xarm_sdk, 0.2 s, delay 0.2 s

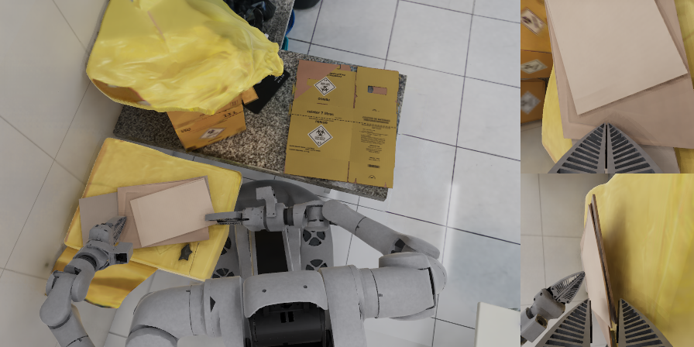R 303 177 104, 11 97 -24, -2 -24 -97, 33. L 328 460 113, 68 -14 -72, -71 15 -69, 0. Camera -46 30 1442, 34 -1 -94, -9 -100 -2
right.set_servo_cartesian([303.2, 176.8, 103.9, -103.7, -0.4, -6.3])
right.set_gripper_position(234)
left.set_servo_cartesian([327.6, 459.7, 112.7, -136.2, -0.1, -101.9])
left.set_gripper_position(0)

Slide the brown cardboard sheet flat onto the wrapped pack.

right.set_servo_cartesian([302.3, 156.6, 103.0, -103.7, -0.4, -6.3])
right.set_gripper_position(237)
left.set_servo_cartesian([327.3, 459.8, 112.4, -136.2, 0.0, -102.0])
